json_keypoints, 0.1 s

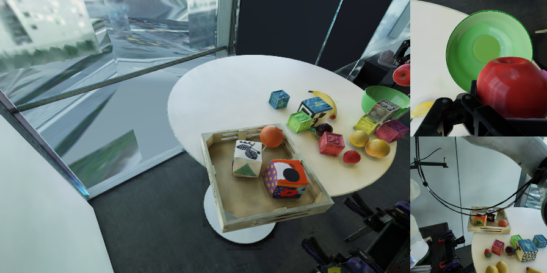R 437 -461 176, -2 -3 -100, -96 28 1, 72. Camera 323 445 518, 57 -39 -72, -56 -83 0
{"arm": {"points": [439.7, -457.6, 295.9, 481.6, -474.0, 175.5, 393.1, -448.6, 176.4]}}

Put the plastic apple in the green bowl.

{"arm": {"points": [448.3, -460.4, 287.3, 473.4, -467.3, 167.3, 423.0, -454.1, 167.3]}}
